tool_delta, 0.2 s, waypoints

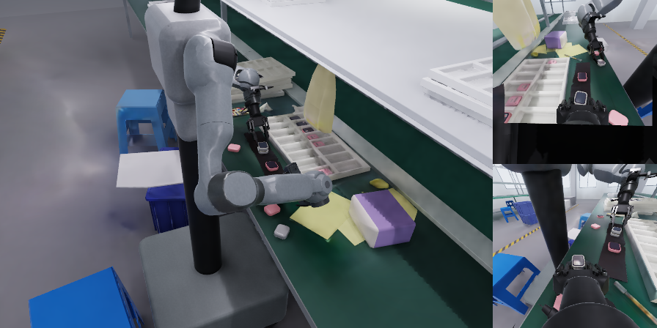R 41 864 1020, -54 57 61, 75 0 66, 42. L 68 839 1298, 23 71 -67, -94 0 -33, 44. Camera 878, 0 59 81, 100 0 0

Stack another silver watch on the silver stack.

R511501496499500501483 L500500500500500500481
